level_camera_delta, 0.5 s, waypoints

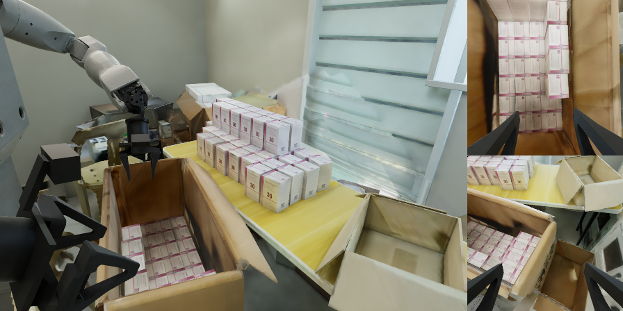R -144 238 263, 61 53 59, 69 1 -72, 89. L -251 368 690, 9 89 -44, -93 -9 -36, 57. Camera 457, 0 40 91, 100 0 0

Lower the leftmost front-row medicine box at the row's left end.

R500500500500500500499 L504474512500500497501
